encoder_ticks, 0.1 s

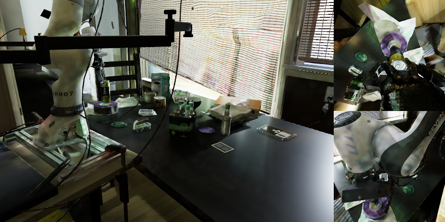R joints 20 19 23 -125 -30 139 112, 434 354 180, 15 -14 -98, 71 70 1, 58. Camera -488 -931 545, 73 60 -33, 64 -77 1
2275,2263,2308,629,1703,3630,3321,58

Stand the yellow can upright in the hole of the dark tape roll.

2274,2267,2309,635,1708,3623,3318,18
